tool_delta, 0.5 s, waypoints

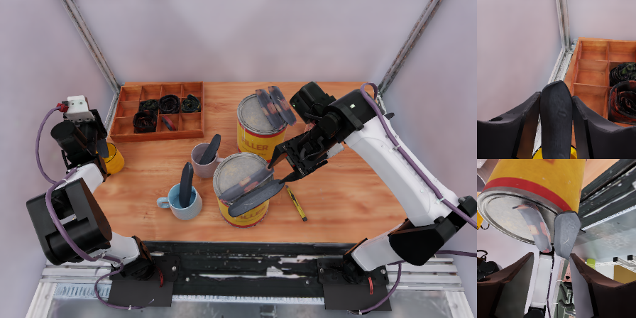R 91 589 305, -34 94 2, 52 21 -83, 40. L -475 658 539, -27 8 96, 96 13 25, 36. Camera 854, -1 86 51, 100 2 0

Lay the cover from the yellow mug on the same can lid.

R624513522477509434499 L547597454461473525464
